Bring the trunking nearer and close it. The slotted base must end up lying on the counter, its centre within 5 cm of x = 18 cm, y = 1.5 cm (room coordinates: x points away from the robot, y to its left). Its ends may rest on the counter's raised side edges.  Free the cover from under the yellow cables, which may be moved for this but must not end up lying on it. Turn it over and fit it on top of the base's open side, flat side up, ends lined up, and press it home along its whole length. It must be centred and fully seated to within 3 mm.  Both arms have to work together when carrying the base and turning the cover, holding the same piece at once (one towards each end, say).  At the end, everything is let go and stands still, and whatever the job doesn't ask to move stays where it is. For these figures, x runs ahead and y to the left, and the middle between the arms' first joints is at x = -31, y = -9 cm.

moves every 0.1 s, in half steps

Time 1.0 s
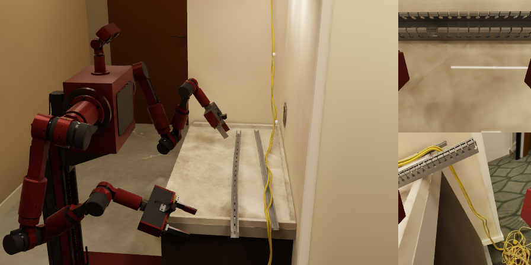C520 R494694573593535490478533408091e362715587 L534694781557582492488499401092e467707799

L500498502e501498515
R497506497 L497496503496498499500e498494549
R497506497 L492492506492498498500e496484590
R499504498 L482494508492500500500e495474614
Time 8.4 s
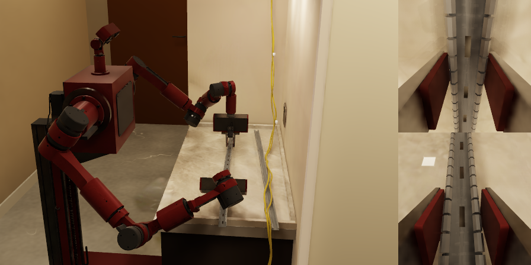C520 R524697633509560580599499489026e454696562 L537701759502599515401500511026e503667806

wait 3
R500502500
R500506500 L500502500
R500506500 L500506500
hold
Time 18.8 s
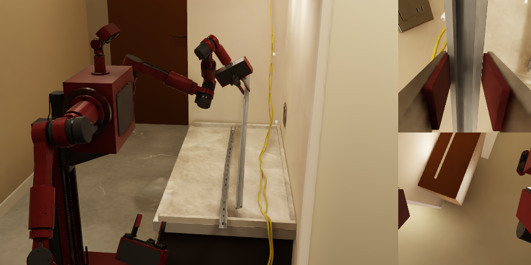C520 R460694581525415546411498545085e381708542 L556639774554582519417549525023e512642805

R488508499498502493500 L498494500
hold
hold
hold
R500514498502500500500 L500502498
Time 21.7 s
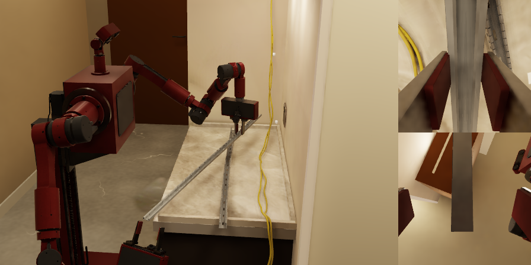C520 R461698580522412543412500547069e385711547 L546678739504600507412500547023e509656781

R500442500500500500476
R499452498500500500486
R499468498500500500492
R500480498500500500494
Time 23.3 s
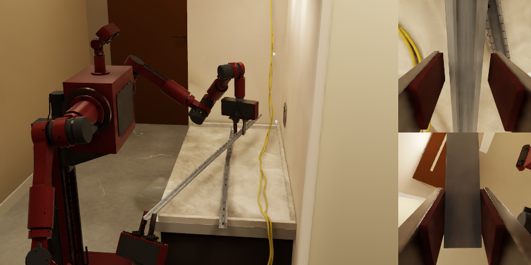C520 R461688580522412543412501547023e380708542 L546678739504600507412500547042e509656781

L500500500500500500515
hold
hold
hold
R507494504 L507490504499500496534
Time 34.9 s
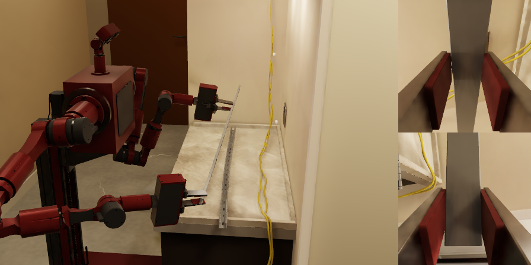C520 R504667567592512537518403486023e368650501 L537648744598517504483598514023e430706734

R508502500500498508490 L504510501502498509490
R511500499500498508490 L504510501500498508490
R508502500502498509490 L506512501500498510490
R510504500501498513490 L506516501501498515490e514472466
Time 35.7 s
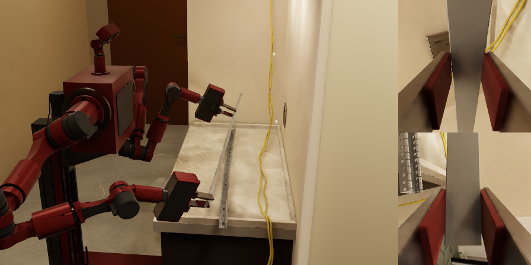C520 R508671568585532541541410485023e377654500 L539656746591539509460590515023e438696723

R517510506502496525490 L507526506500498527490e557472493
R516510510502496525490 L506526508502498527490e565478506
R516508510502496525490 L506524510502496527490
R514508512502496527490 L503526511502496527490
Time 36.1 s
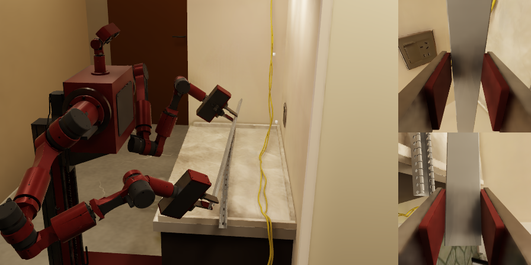C520 R512674569575550544561422485023e392663502 L541663748580559512440578515023e450689721

R513508514502496527490 L503528511502496527490e553476509
R513508514501496529490 L501530513501496529490e563480522
R515510516501496531490 L500530516501498531490
R514510520502496533490 L499530520502498533490
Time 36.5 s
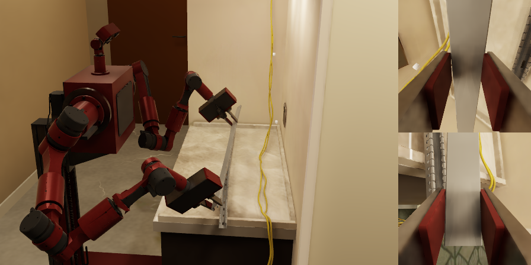C520 R514677572560566546578439486023e411668505 L541671751564576514423562514023e461683723

R511510523502496535490 L497532522501496537490
R508514527503496540490 L493540527500496541490e563474530
R506516532502494542490 L490544531502496544490e564482540
R504520534502496542490e610516562 L489548534502496544490
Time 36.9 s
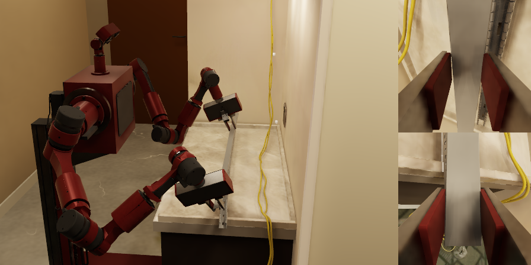C520 R515681577536580548593465487023e433668512 L539680757536592516407535512023e472678728

R504522534502496542490e602520570 L488550534500498541490
R502526535501496537490 L486546532501498537490
R498524533501498531490 L487542528501498531490
R498518524500498525490 L488534524500498525490
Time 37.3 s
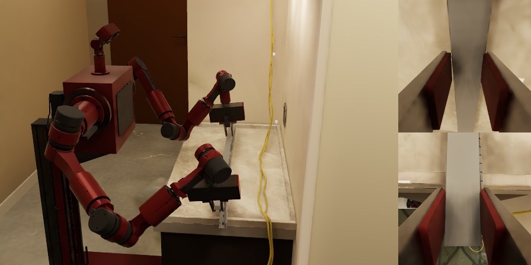C520 R515686583514586549599491489023e448670523 L536690763511598517401510511023e479676734

R497516520501498521490e539520549 L489530520501500521490
R499510514501500513490e530526546 L493520513501500513490
R497508512501500506490 L496512507500500508490
R499504504 L499504504
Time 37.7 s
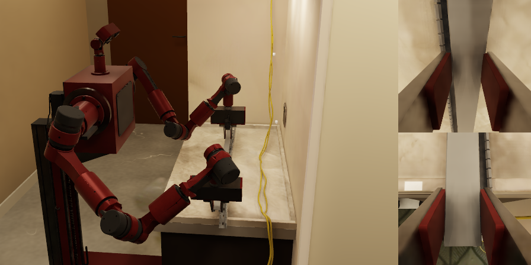C520 R515688585506587549599499489023e453673530 L535693766503598518401501511023e481676737

hold
hold
hold
R507506496 L505502495
R514510493502498500490 L512502493
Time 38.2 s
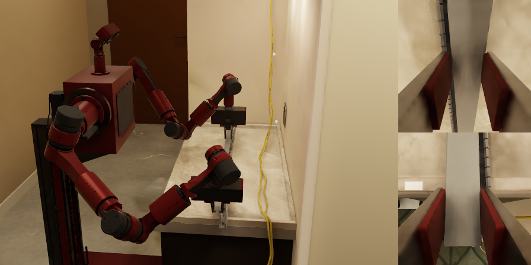C520 R515688585506587549599499489023e453673530 L535694765502598518401500511023e481676737

R517516490 L516504492
R519520490e505518520 L517508490502500499490
R512516495e504522524 L512510495
R502512500 L504508499
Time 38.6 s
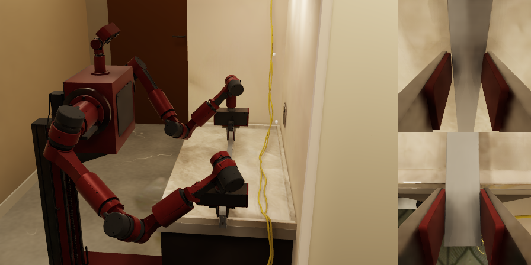C520 R519691583506586550599499489023e455675533 L538695764503598518401501511023e481675736

R500506500
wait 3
R500502500 L500502500
R500504500 L500504500
R498506500 L500504500
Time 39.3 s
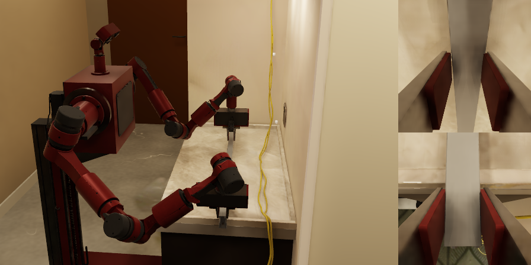C520 R519692583506586550599499489023e454676533 L539695764503598519401501511023e481675736

R500506500 L500506500
R500504500e502516519 L500506500
R500504500e503518521 L500504500
R500506502 L500504500
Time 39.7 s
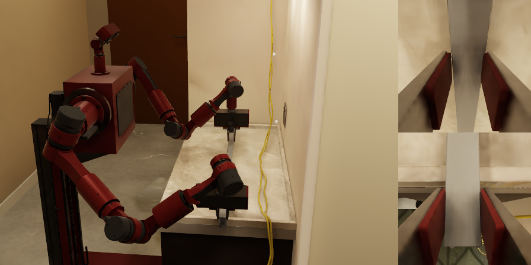C520 R519693583506586550599499489023e455678535 L539696764503598518401501511023e481676736

R500506502 L500506500
R500506500 L500506500
L500504500
R500502500e501512515 L500504500
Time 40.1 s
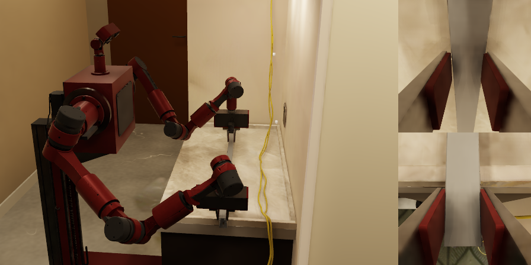C520 R519694583506586550599499489023e454678536 L539697764503598519401501511023e480676736

R500504500e502514517 L500506500
R500508502 L500506500
R500506502 L500504500
L500504500
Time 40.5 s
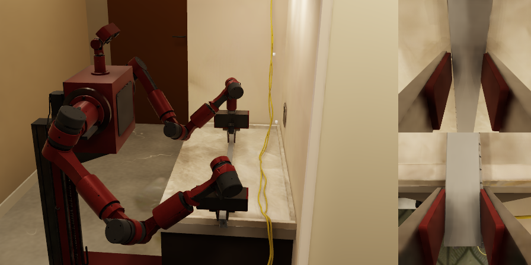C520 R519695583506586550599499489023e455680538 L539697764503598519401501511023e480677736

L500500500
L500500500
R500498500
R500496498
R500496498
hold
R500500500500500500514 L500500500500500500514
R500500500500500500514 L500500500500500500514
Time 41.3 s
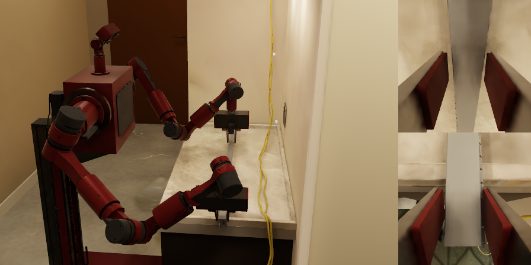C520 R519695583506586550599499489028e455680538 L539698764503598518401501511028e480677736

R500500500500500500507 L500500500500500500507
hold
hold
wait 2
R500488500 L500482500
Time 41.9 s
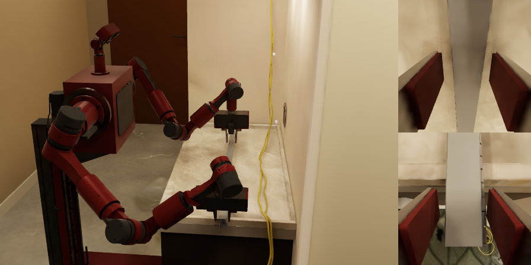C520 R519695583506587550599500489037e455680538 L539698764503598518401501511036e481677737

R500474500 L500466502
R503470521498500500491 L505468540498500500491
R504472544496500501491 L509476580496500501491
R507478565494498501482e540500555 L511490608496498501485
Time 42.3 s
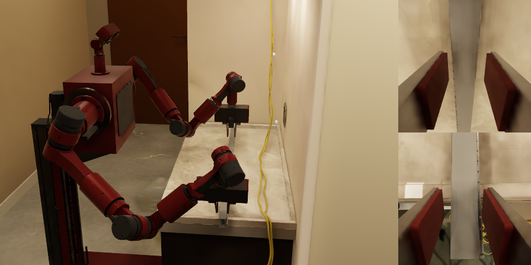C520 R520689589505588548599500489024e460678542 L539693775502599517401500511024e486675744

R508482576494498501484e543504568 L513498616494498501487
R507492574494500501487 L512502620494500501487
R507500565494500499491 L512502620494500501490e536508606
R506508543496498499493 L507510588496498501492e521512581
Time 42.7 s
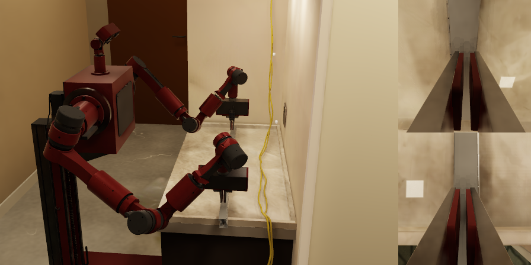C520 R521688603505590544599500489002e466679553 L542694799501599512401500511002e494676762

R502512525 L505516557498498500495
R500512510e500514525 L502518525
R501510504e499516522 L501514506
R500506502 L500508500
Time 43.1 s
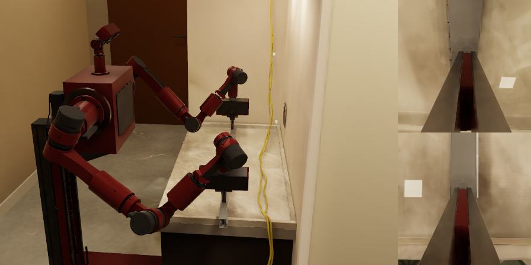C520 R522690605505590544599499489000e467680556 L543695804502599511401501510000e494678767

hold
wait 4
R500502500
R500504500 L500504500
R500504500 L500504500
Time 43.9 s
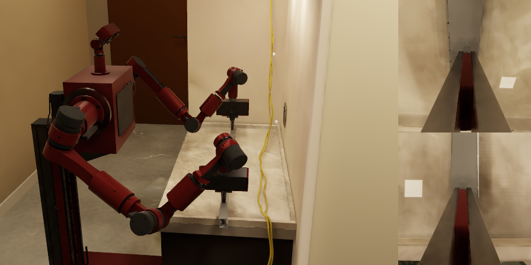C520 R521690605505590544599500490000e467681557 L543696804502599511401501511000e494678767

R500504500 L500504500
R500504500e501508515 L500504500
R500504500e500510516 L500504500
R500506502 L500504500
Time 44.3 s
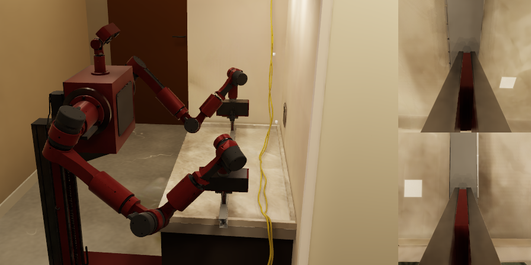C520 R522691605505590544599499489000e466682558 L543697804502599511401501511000e494678767

R500504500 L500504500
R500504500 L500504500
R500506500 L500504500
R500506500 L500506500
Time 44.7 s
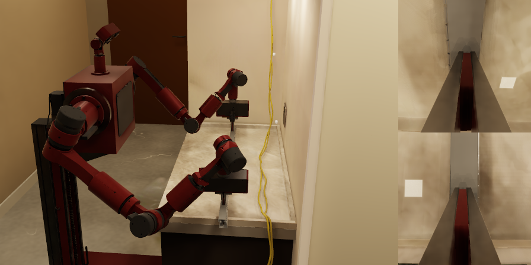C520 R521692605505590544599500490000e466682559 L543698804502599511401501511000e493679767

Re501508515 L500504500
R500504500e500508516 L498504500
R499506504 L500504500
R500506502 L500504500
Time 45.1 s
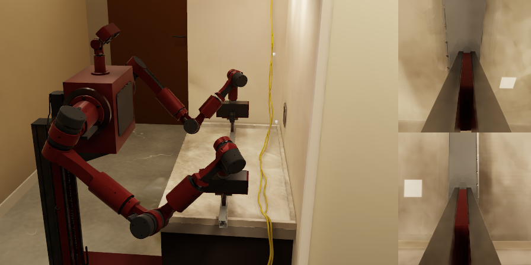C520 R522693605505590544599499489000e466684560 L543699804502599511401501511000e493679766

L500504500
R500504500 L500504500
R500504500 L500504500
R500506500 L500506500
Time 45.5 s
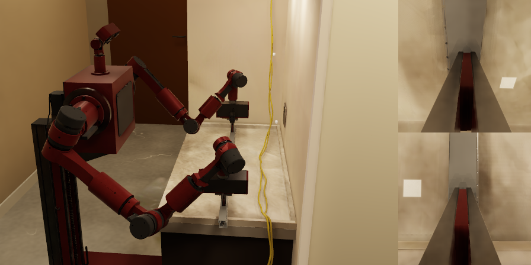C520 R521693605506590544599499490000e466684561 L543699804502599512401501511000e493679766

R500504500 L500504500
R500500500 L500500500
hold
L500500500
hold
R500490502 L500488498
R500478502 L499476498
R505480540 L494476459
R510488579 L493482420
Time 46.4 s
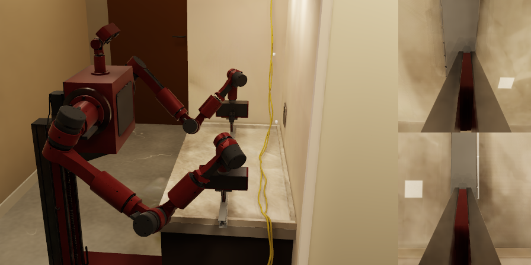C520 R522691611505590544599500489000e468683565 L541697798501599511401500510000e492678762

R511496606 L489490394
R512500612e521502590 L486496388
R511502616e518502593 L487496384
R511502616 L487498384e469496435
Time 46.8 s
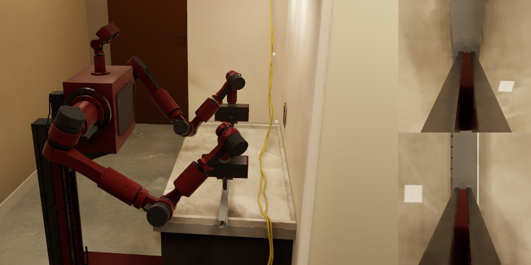C520 R524691634505590544599499489000e472683582 L540694774502599511401501510000e487676746

R511502616 L487496384e468494439
R511502616 L487498386
R511502616 L487498384
R511502616e504486592 L487498384
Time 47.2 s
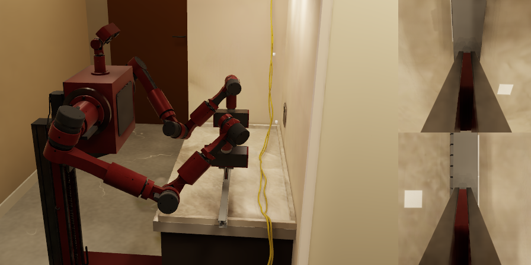C520 R527692658505590543599499489000e475680597 L537694750502599511401501510000e480674733

R511506599e498488584 L487502400
R507510582 L490506415
R504512542 L494510455
R499512514 L497512489e497510505
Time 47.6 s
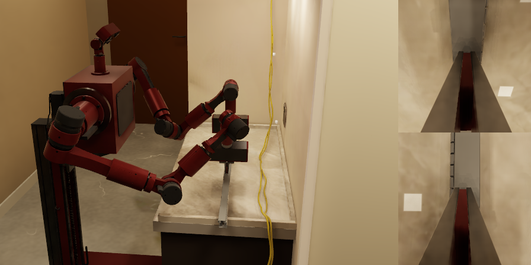C520 R528693671505590544600499490000e474679608 L535695736502599511401501511000e474671724

R500508500 L500508500e503510511
hold
Re496502509
Re498502510
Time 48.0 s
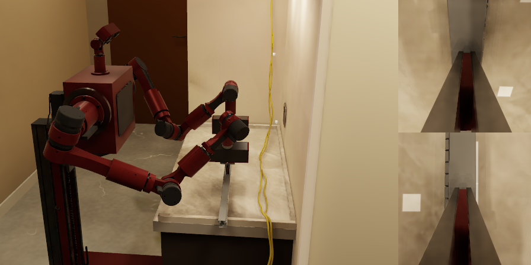C520 R529694671506590544599499489000e474679609 L535696736502599511401501511000e474673726

hold
hold
hold
R500502500 L500502500
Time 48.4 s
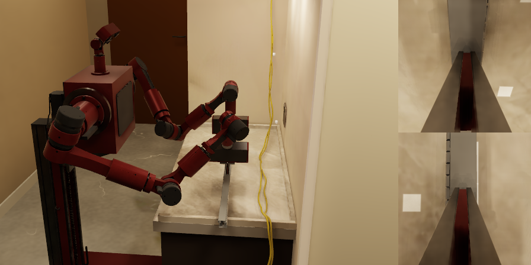C520 R529694671506590544599499489000e474680609 L535696736502599511401501511000e474673726

R500504500 L500504500
R500504500 L500504500
hold
R500504500e492504515 L500504500
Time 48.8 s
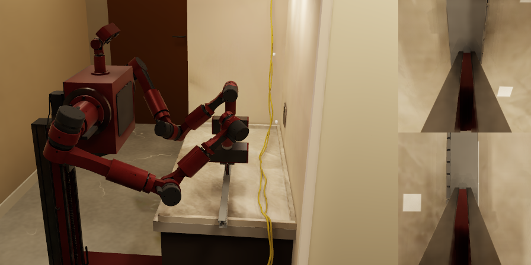C520 R529695671506590544599499490000e474680609 L535697736502599511401501511000e474673726

R500506500e491506518 L500504500
R500506502 L500504500
hold
R500504500 L500504500
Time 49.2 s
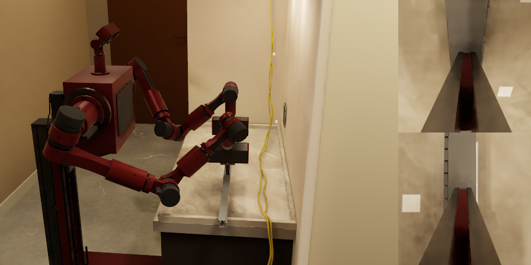C520 R529695671506590544599498489000e473680611 L535697736502599511401501511000e474673726

R500504500 L500506500
R500506500 L500506500
R500500500 L500500500
R500500500 L500500500
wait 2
R500494500 L500494500
R500486500 L500486500
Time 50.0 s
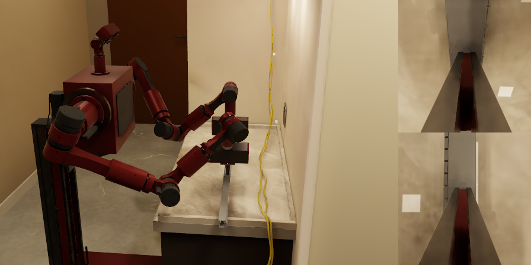C520 R529695671506590544599499490000e473680611 L535697736502599511401501511000e474673726

R504470476500500500520 L511474515500500500521
R506458452500500500520 L521464530500500500521
R511456420500500500540 L531460543500500500538
R512458400500500500536e517484457 L535460550500500500531
